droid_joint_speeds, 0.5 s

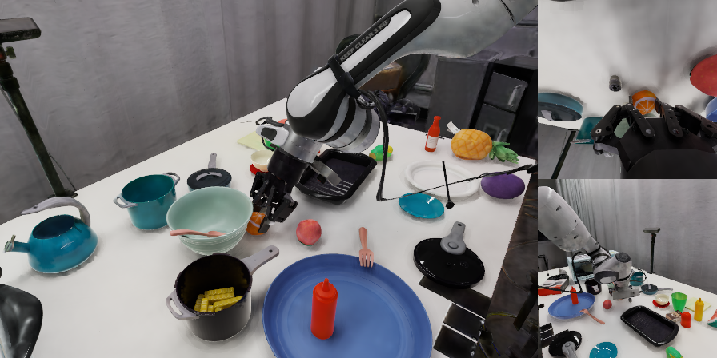R joints -14 50 28 -97 22 155 -86, 706 185 20, 18 50 -85, -93 36 2, 48. Camera 311 588 487, 56 -63 -53, -76 -65 -3

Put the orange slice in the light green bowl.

[-0.01, 0.00, 0.01, -0.01, 0.00, 0.01, 0.00, 0.90]
